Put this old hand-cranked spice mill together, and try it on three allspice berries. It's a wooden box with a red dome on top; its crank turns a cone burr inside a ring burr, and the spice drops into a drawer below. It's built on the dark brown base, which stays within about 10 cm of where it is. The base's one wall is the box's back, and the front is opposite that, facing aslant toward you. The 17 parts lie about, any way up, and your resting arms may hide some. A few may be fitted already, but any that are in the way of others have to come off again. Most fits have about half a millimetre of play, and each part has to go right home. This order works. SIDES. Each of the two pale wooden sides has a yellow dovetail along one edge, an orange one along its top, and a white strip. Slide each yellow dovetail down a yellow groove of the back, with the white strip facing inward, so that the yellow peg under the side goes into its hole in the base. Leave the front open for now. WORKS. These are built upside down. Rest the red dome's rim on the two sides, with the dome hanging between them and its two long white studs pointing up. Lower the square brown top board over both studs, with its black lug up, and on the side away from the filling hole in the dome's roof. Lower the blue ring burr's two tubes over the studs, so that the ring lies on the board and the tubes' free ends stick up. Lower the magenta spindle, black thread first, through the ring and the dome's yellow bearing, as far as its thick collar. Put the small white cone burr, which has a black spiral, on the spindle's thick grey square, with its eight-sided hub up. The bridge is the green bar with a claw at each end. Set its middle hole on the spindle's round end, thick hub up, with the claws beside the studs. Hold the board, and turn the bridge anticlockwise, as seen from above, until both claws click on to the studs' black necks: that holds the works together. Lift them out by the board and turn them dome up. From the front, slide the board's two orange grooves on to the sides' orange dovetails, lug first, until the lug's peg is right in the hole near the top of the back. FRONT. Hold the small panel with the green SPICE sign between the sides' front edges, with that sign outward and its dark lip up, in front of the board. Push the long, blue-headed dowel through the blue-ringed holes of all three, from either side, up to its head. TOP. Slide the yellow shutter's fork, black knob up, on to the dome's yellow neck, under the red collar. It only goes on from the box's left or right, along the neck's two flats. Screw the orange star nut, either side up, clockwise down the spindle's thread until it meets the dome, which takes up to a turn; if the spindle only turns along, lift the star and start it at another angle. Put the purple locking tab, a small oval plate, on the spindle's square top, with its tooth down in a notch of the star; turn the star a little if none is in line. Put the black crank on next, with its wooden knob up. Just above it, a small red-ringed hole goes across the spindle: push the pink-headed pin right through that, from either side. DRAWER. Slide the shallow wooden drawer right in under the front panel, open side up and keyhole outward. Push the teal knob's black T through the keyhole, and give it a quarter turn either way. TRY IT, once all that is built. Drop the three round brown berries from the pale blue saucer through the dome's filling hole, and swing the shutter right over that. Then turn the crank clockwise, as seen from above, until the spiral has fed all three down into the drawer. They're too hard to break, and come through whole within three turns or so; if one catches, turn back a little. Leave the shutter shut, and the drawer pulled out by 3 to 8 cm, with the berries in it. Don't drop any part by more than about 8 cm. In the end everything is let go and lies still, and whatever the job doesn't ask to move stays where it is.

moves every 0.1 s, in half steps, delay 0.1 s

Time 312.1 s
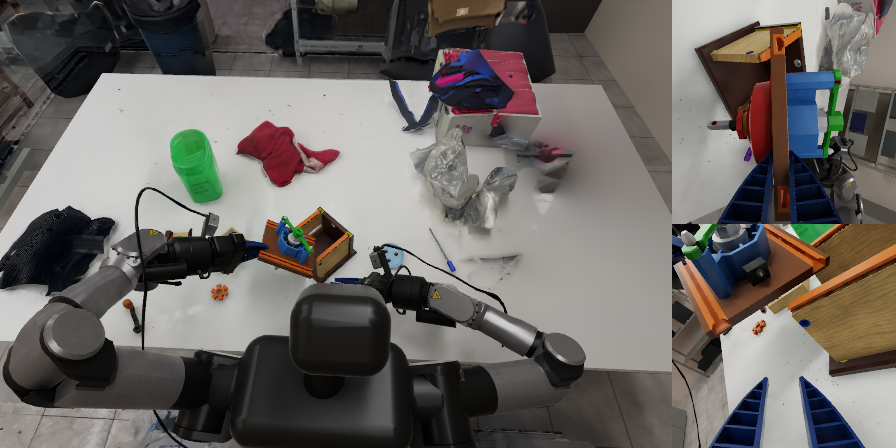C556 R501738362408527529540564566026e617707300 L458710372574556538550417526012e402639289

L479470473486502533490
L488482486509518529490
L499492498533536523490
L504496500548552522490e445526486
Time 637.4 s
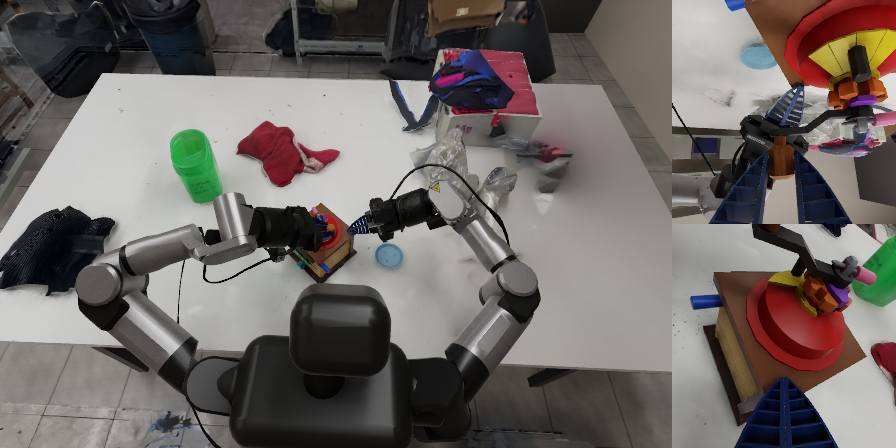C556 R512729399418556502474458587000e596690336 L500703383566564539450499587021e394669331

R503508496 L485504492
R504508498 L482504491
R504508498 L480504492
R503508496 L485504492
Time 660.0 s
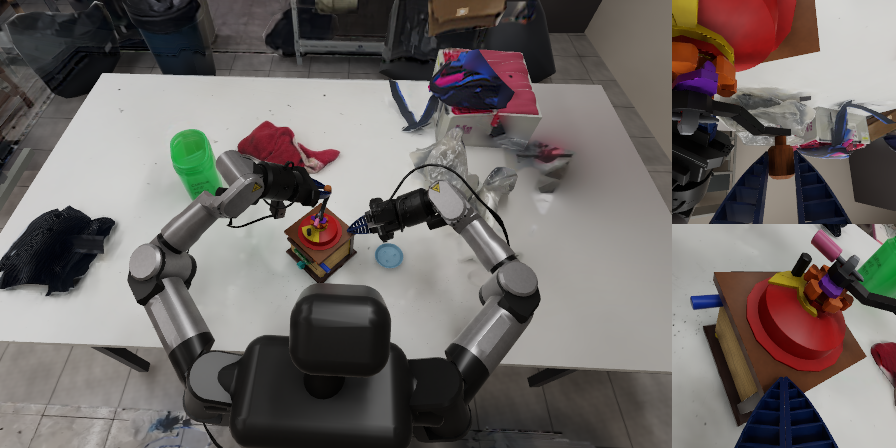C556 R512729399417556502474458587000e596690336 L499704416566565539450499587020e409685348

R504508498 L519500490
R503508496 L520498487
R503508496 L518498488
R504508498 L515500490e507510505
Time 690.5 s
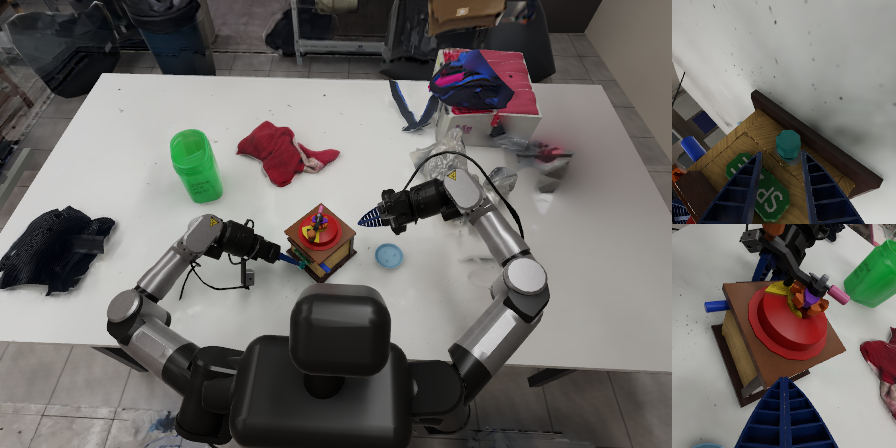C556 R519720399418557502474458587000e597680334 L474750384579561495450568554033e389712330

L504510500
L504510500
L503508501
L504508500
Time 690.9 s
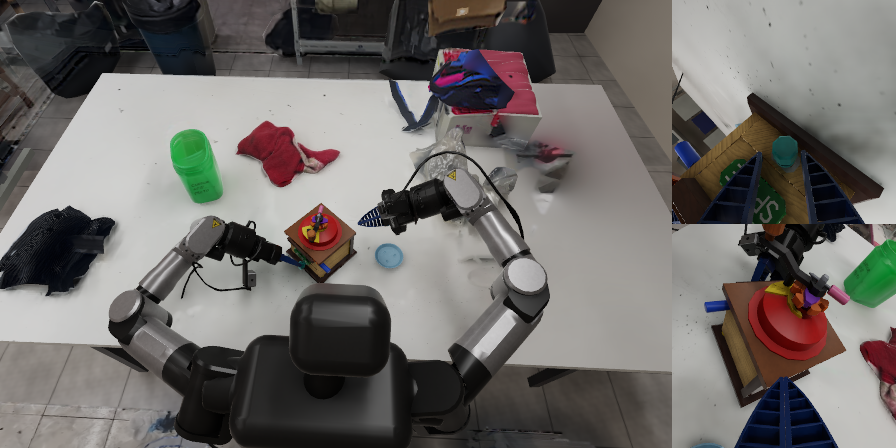C556 R519720399418557502474458587000e597680334 L475752384579561495450568554033e389713330

L506508499
L506508499
L506508499
L507508501
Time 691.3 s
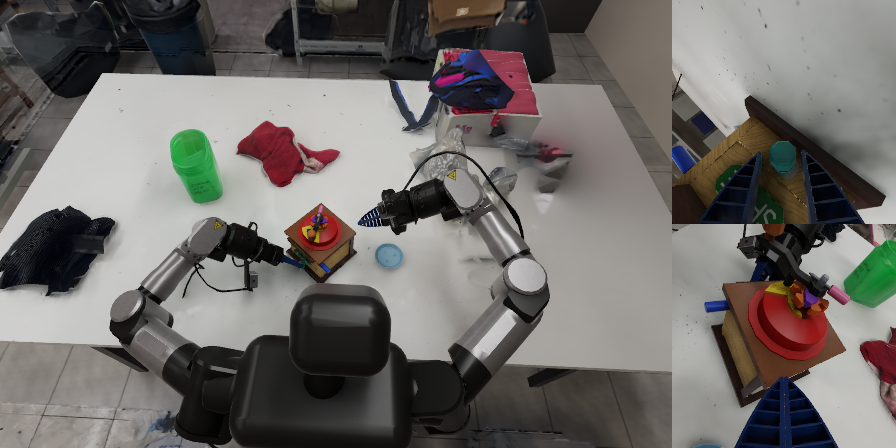C556 R519720399418557502474458587000e597680334 L476753384579561495450568554033e390713330

L507508501e499494503
L506506499e499494503
hold
hold
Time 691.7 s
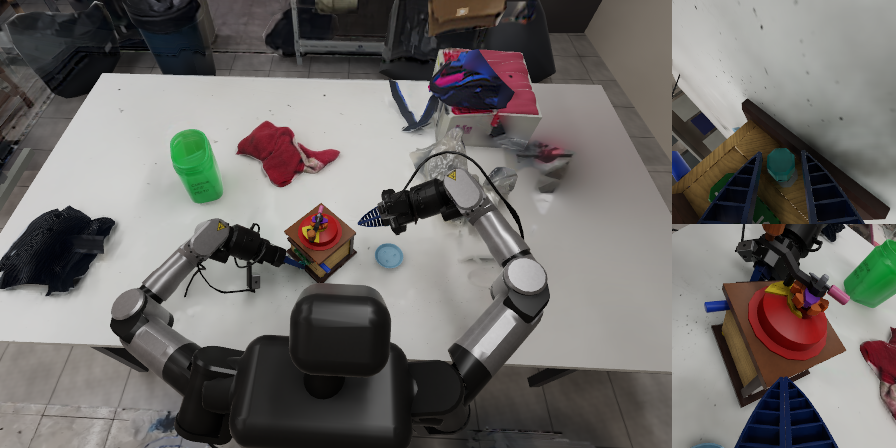C556 R519720399418557502474458587000e597680334 L477755384579561495450568554033e390713330

hold
L501500502502500499466
L501500502500500500466
L500500500500500500479
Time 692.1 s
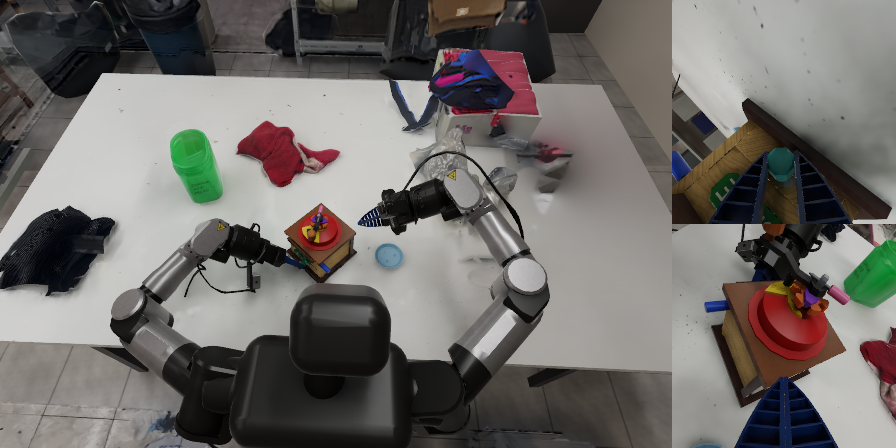C556 R519720399418557502474458587000e597680334 L477755384579561495451568554022e390713330

L500500500500500500479
L500500500500500500479
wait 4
L496500497
L495500496
L494500494
L494500492
L494500494
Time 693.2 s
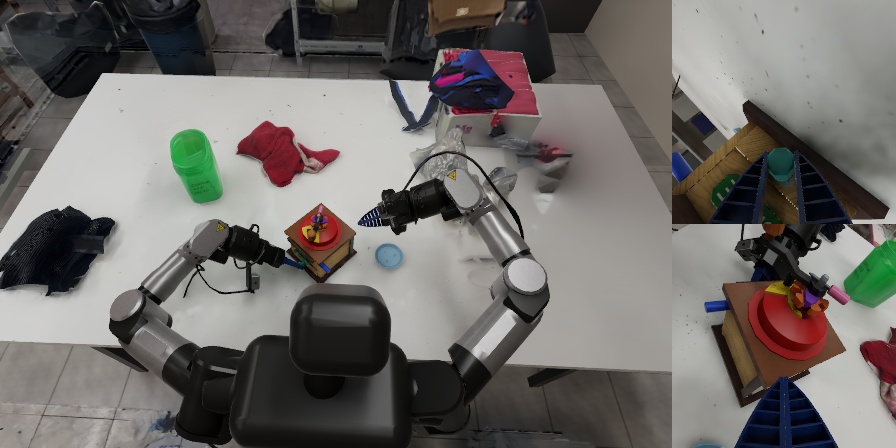C556 R519720399418557502474458587000e597680334 L477755383579561495450568554021e389713330

L494500494
L494500494
L492500493
L492500493
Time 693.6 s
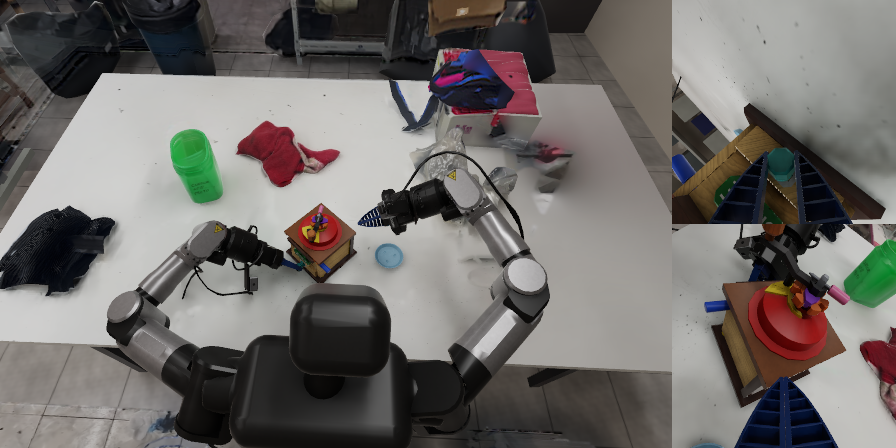C556 R519720399418557502474458587000e597680334 L476755382579561495450568554021e388712329

L494500494
L494500494
L494500494
L494500494
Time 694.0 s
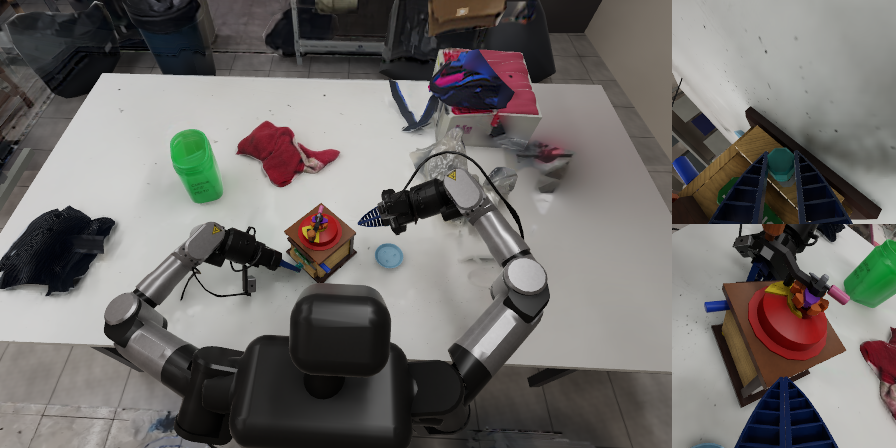C556 R519720399418557502474458587000e597680334 L474755381579561495450568554021e387712327

L494500492
L494500494
L494500494
L494500494
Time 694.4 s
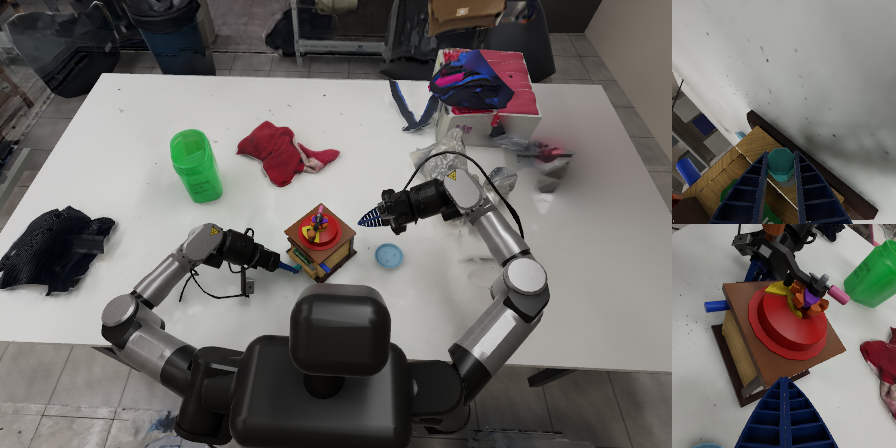C556 R519720399418557502474458587000e597680334 L473755380579561495450568554021e386712326

L494500494
L494500492
L494500494
L494500494
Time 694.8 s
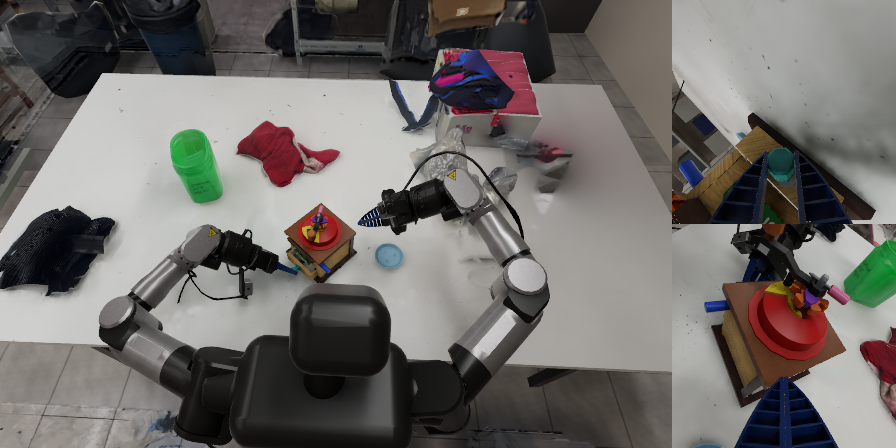C556 R519720399418557502474458587000e597680334 L472755379579561495450568554021e385711325

L494500494
L492500493
L492500493
L495500496
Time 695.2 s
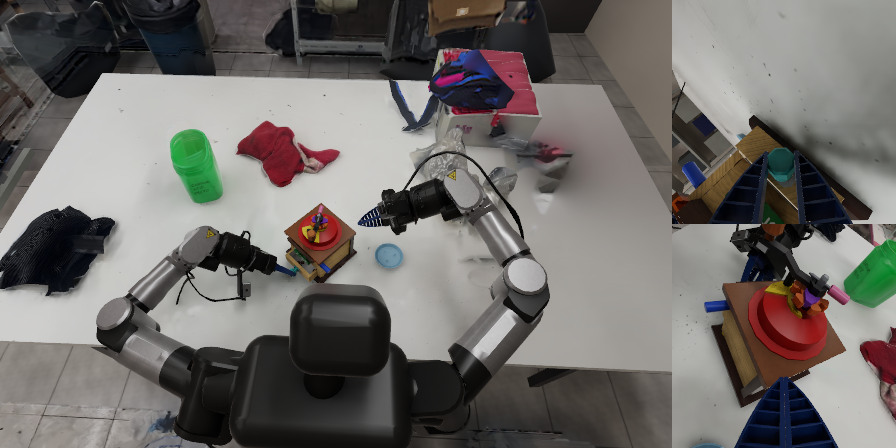C556 R519720399418557502474458587000e597680334 L471755378579561495450568554021e385711324

L495500496
L494500494
L494500492
L494500492
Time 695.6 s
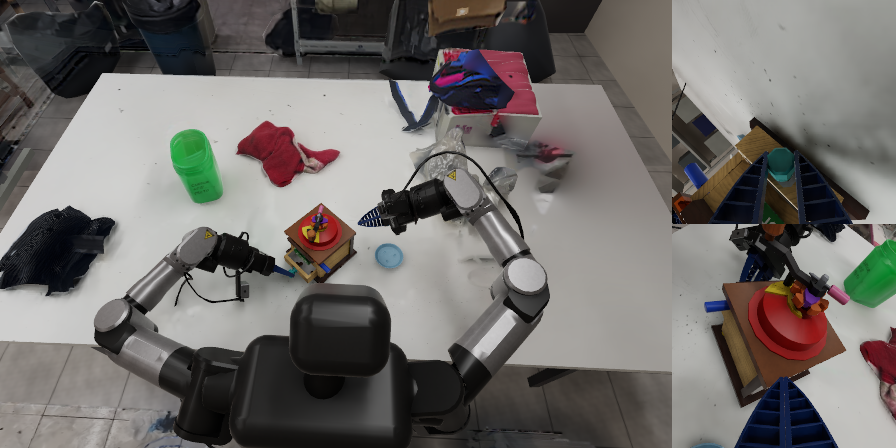C556 R519720399418557502474458587000e597680334 L470755377579561495450568554021e384710323

L494500494
L494500494
L494500494
L494500494
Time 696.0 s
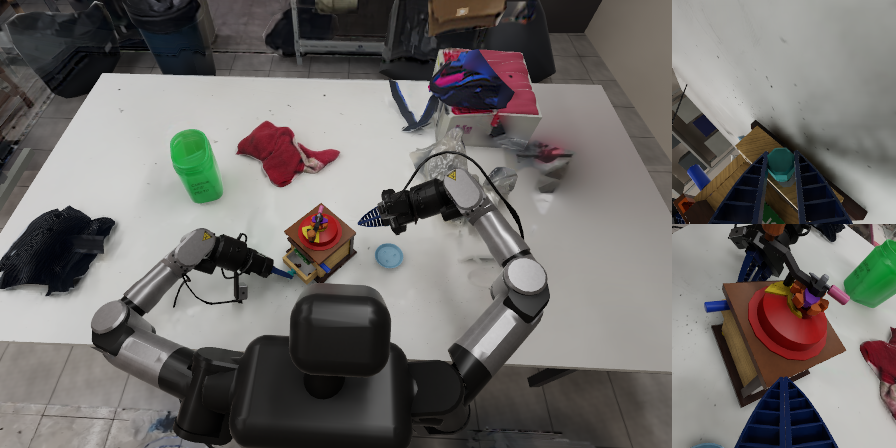C556 R519720399418557502474458587000e597680334 L469755376579561495450568554021e383710322

L492500493
L494500494
L494500494
L494502494
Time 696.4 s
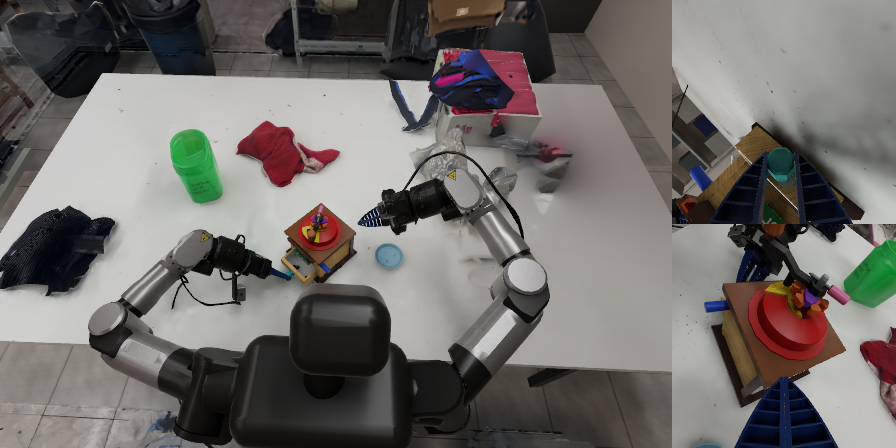C556 R519720399418557502474458587000e597680334 L468755375579561495450568554021e382709320

L494502492
L494502492
L494502494
L496502497
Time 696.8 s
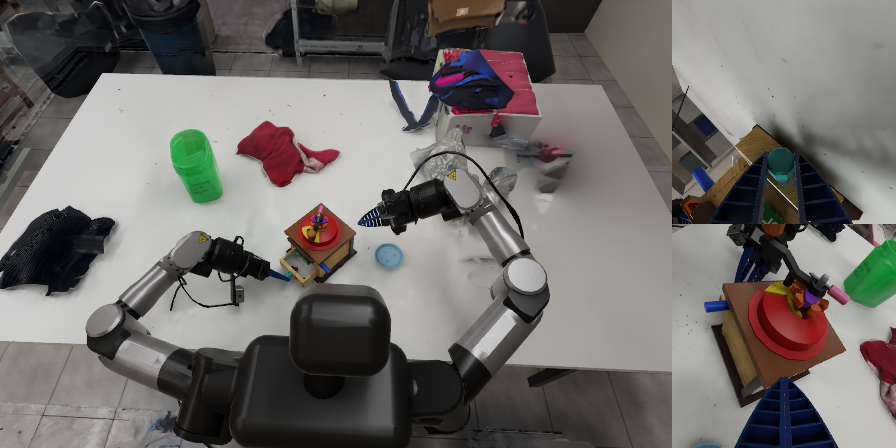C556 R519720399418557502474458587000e597680334 L467755374579561495450568554021e381709319

hold
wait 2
L499500498500500500514
L499500498500500500514
L499500498500500500512
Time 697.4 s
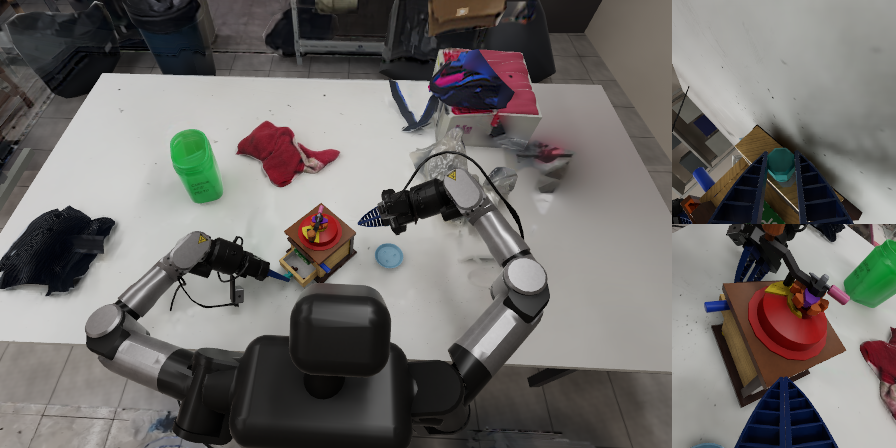C556 R519720399418557502474458587000e597680334 L467755374579561495451568554022e381709319

hold
hold
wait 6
L486478503498498501500
L473458505496496502500
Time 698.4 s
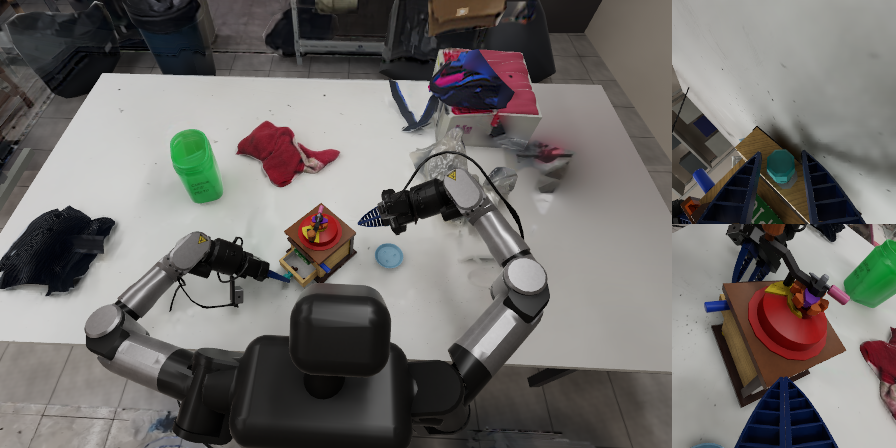C556 R519720399418557502474458587000e597680334 L467755373579561495450568554034e381709319

L472460511491488505500
L478470509484482508500
L486484507480478509540
L492492506478476509540
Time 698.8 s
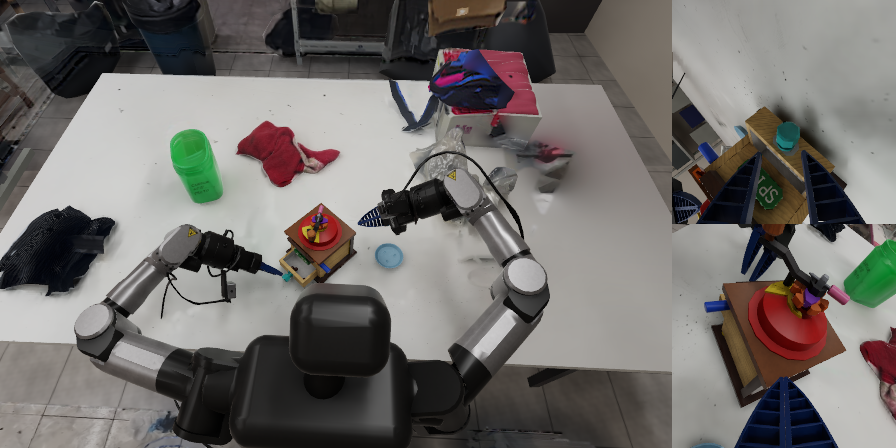C556 R519720399418557502474458587000e597680334 L461748375577564497443571542041e379702318

L494498506478474509540
L492496506479474511535
L492498506479474511523
L493498508481474510509
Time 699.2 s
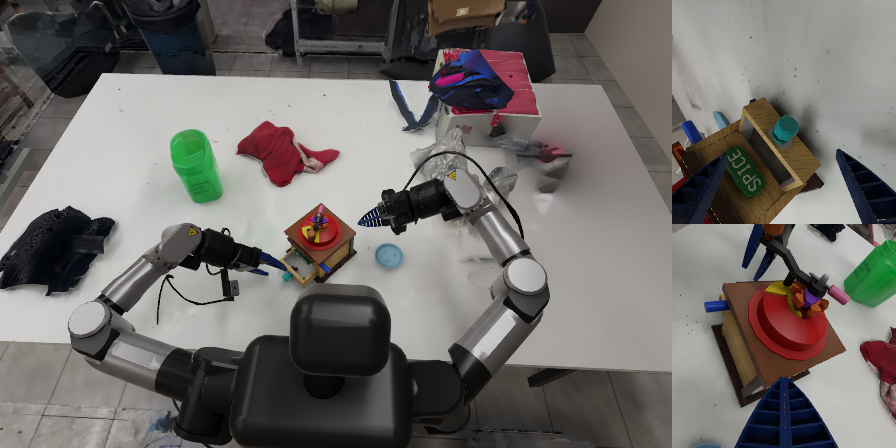C556 R519720399418557502474458587000e597680334 L460746376573569500432571517096e379697317

L494498506481472510500
L492496506481472510500
L493496508480472509500e502494504
L493496508481472508500e502496504
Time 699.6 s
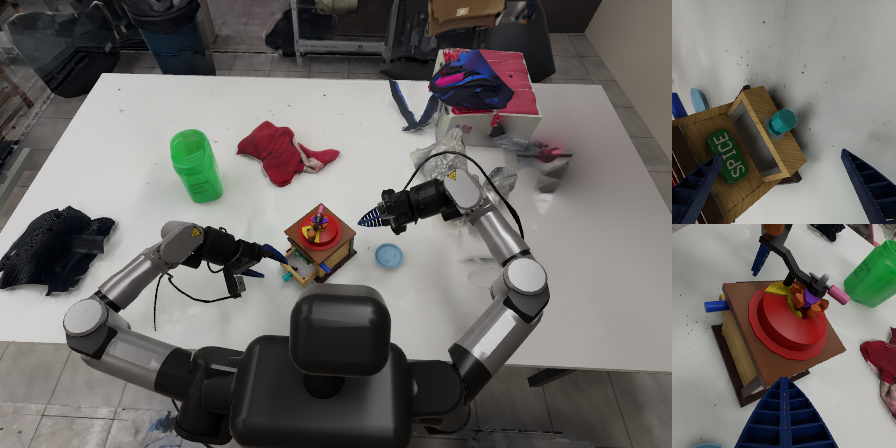C556 R519720399418557502474458587000e597680334 L458746377567574504426567491101e379693317

L497496506481472508500
L494496506482472509500
L492496506484472508500
L492496506483470507500
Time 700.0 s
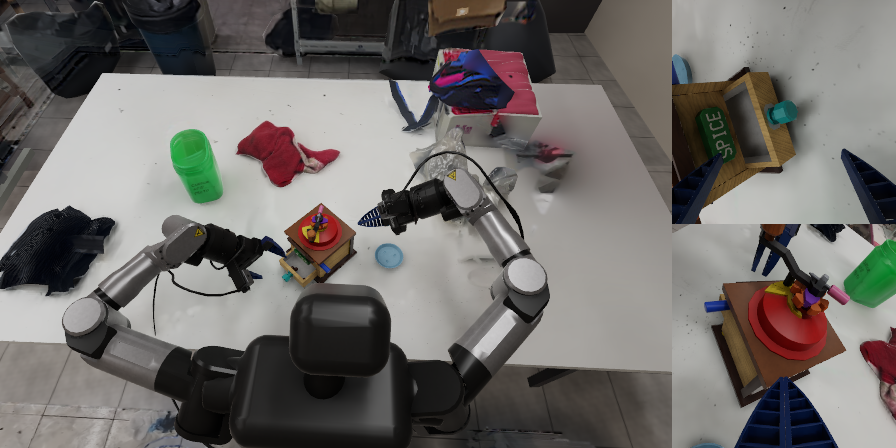C556 R519720399418557502474458587000e597680334 L457745379562578507428560466101e379691318

L492498506483468507500
L492496506484470508500
L493496508486470507500
L495496507485470506500
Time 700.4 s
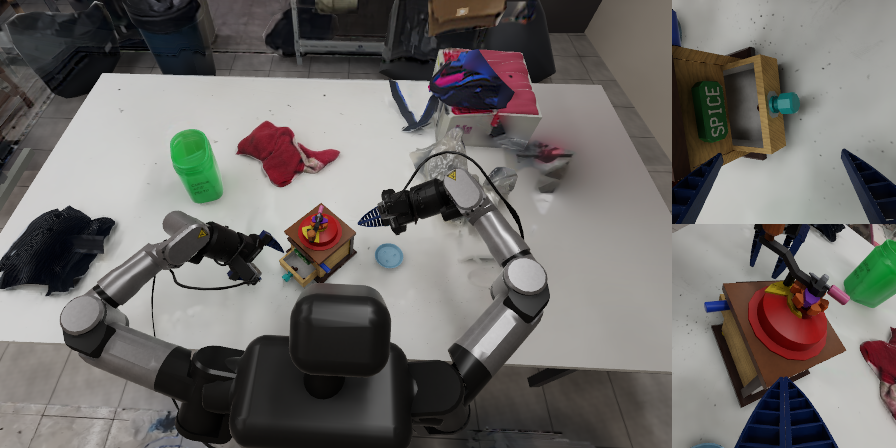C556 R519720399418557502474458587000e597680334 L456744380556582511436551442101e380688318

L495498503491482505500
L495498503493484504500
L493500504488474504500
L496500505491480505500
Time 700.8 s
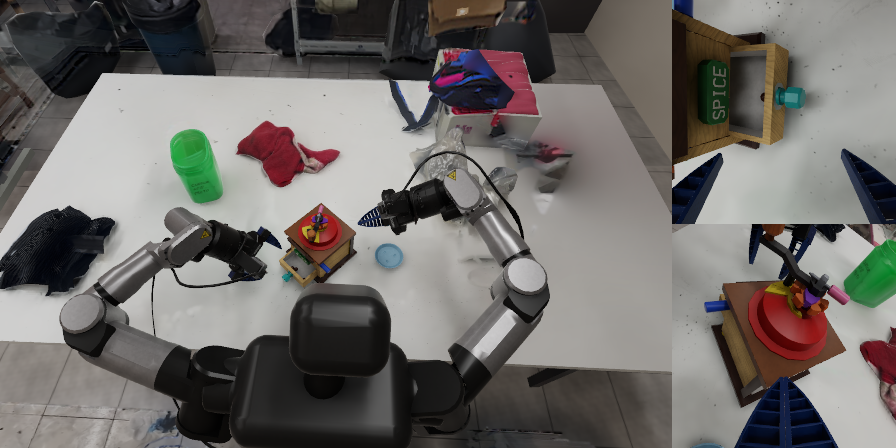C556 R519720399418557502474458587000e597680334 L455743381552585513446544428101e380687319

L496498505493482504500e503506505
L496498505490476503500
L497498504493480504500
L497498504493480504500
